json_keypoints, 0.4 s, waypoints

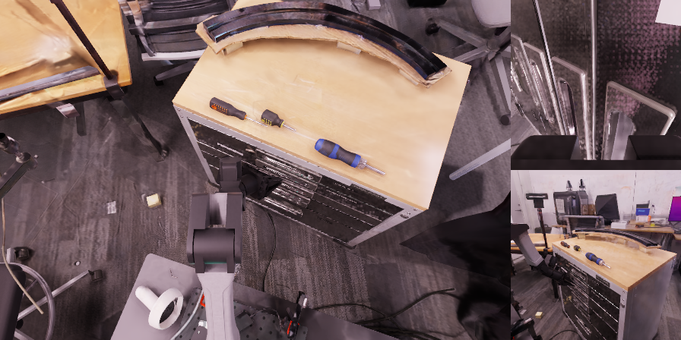R 473 88 -179, 72 -30 -62, 66 4 75, 10. Camera 168 -5 770, 30 17 -94, 44 -90 -2
{"arm": {"points": [386.3, 123.6, -104.1, 462.9, 87.2, -190.4, 482.9, 88.4, -167.8]}}

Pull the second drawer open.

{"arm": {"points": [387.8, 123.9, -105.4, 465.2, 87.6, -190.9, 485.0, 88.8, -168.1]}}
